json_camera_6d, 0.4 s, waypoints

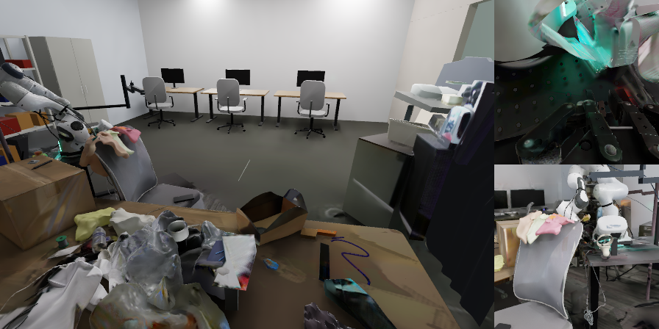R -1167 -88 1893, -28 46 85, 90 -18 39, 22. Camera 867, 0 -91 -41
{"arm": {"position": [-1.167, -0.088, 1.893], "rotation": [-0.334, -0.871, 0.361, 0.901, -0.182, 0.393], "gripper": 0.022}}

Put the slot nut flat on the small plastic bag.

{"arm": {"position": [-1.165, -0.070, 1.900], "rotation": [-0.357, -0.864, 0.355, 0.893, -0.205, 0.400], "gripper": 0.022}}
